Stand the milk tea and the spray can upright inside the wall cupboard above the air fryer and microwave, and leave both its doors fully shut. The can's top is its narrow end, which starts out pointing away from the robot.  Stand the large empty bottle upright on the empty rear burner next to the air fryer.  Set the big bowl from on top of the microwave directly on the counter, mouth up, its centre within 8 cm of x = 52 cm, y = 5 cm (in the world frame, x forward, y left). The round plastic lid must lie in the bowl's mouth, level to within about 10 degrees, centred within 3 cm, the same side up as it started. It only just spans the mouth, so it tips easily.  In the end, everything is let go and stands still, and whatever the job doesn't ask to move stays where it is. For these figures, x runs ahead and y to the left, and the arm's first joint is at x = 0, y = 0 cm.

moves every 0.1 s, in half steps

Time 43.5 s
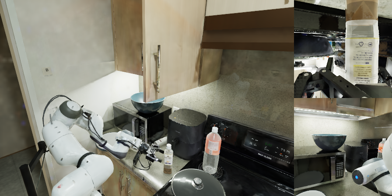C520 R529687475591530471530500595086e393597440

R562512488498498495500
R550510496498496495500
R535506505498496495500e500540524
R525502509498496495500e496534518
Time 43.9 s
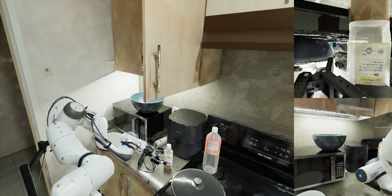C520 R536689472591530471530501595086e395601444

R515500511499496493500
R510498513500498496500
R508498512
R506498511
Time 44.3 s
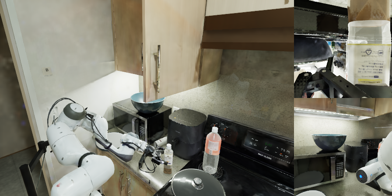C520 R537689472591529472529501596086e395603445

R507498510502498496460
R506498507502498496460
R505498504501500498460
R504498502501500498460
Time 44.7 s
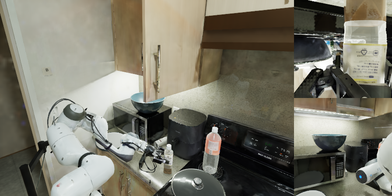C520 R537689473592528472529500596061e394604445

R502498501500500500460
R500500500500500500460
R500500500500500500460
R500500500500500500460
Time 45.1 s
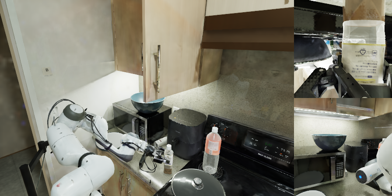C520 R538689473592527472529500596057e394604445

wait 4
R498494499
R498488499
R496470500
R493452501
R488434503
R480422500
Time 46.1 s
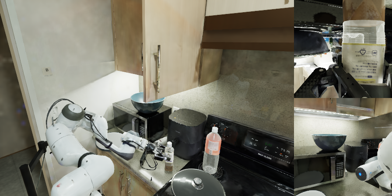C520 R539683475593526473528498596057e393603444

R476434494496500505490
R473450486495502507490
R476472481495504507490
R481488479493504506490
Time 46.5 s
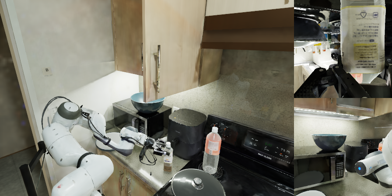C520 R538675476593525474528496596055e392599440

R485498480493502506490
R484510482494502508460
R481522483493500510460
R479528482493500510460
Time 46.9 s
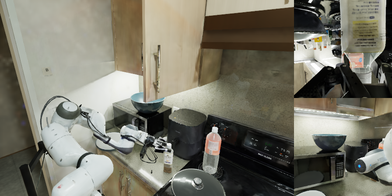C520 R539670476593524473529496596039e391598440

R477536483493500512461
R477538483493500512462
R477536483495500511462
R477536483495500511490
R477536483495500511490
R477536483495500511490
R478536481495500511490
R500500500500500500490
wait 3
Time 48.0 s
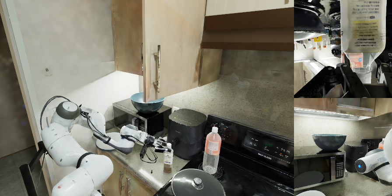C520 R539670476593523473528497596038e391598439

R500500500500500500540
R500502500500500500540
R500502500500500500540
R501500498500500500540
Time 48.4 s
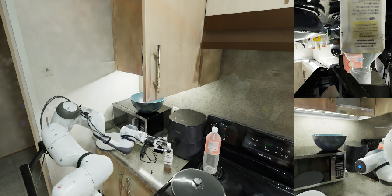C520 R539671476594523474528497596059e391598439

R501500498500502500533
R501498498502502501524
R501498498500502500515
R500498500500502500506
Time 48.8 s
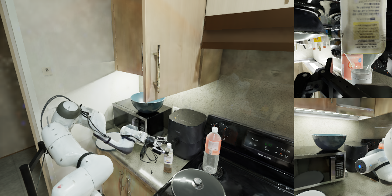C520 R539671476593524473528497596088e392598439

hold
hold
hold
hold
